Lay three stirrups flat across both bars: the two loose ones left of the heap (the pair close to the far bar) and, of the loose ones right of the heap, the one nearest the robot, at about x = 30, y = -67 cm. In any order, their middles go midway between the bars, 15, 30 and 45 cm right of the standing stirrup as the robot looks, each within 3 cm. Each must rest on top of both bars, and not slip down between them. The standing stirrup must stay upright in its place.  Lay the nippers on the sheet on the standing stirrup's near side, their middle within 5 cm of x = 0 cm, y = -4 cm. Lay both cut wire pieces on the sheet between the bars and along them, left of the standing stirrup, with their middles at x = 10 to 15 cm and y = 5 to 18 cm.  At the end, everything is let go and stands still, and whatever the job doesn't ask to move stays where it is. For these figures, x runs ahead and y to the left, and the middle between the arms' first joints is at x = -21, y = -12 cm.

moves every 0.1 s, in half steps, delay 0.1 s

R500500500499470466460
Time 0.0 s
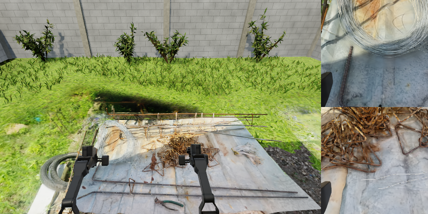C532 R550735457500567575600495505078 L391731455499564577600502499087

R500502500499440430460
R500500500498424412460
R500500500498426412463
R500498500500426413484
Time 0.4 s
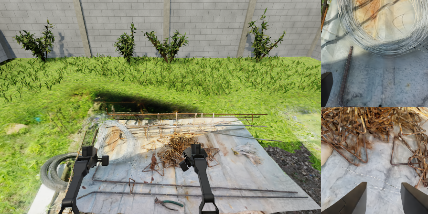C532 R549735457499567574574451545019 L391731455499564577600502499087

R502500501498426412493
R500498500498456448507
R500498500499486483500
hold
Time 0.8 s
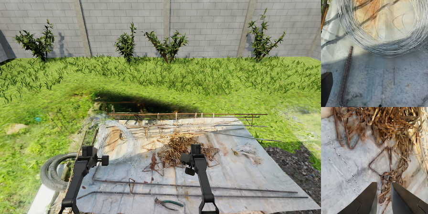C532 R548735457499568573533431564011 L391731455499564577600502499087

hold
hold
R502502504
R504506512495498497500
R506514523489492495500
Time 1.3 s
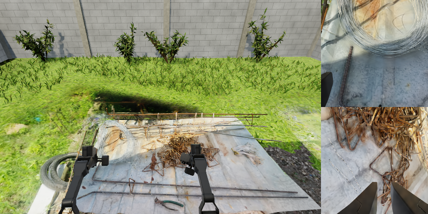C532 R548736458499569573532431565011 L391731455499564577600502499087

R510522535482488495500
R516530544477486495500
R521538552474484495500
R526548558472482496500
